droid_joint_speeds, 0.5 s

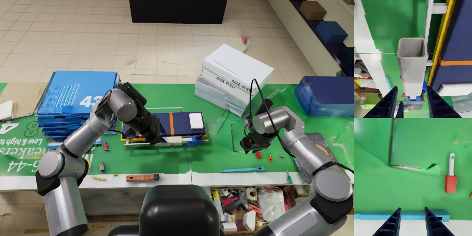R joints 65 -133 -76 -86 -111 79 -74, 412 -387 80, 13 -3 -99, 9 -100 4, 32. L joints -94 49 -47 -76 106 87 -57, 443 3 164, 4 -47 -88, 100 6 2, 40. Camera -5 -1 922, 59 -6 -81, -4 -100 4

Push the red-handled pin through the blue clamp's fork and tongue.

[0.29, -0.21, 0.02, 0.82, -0.20, 0.11, -0.71, 0.67, 0.00, 0.00, 0.00, 0.00, 0.00, 0.00, 0.00, 0.63]
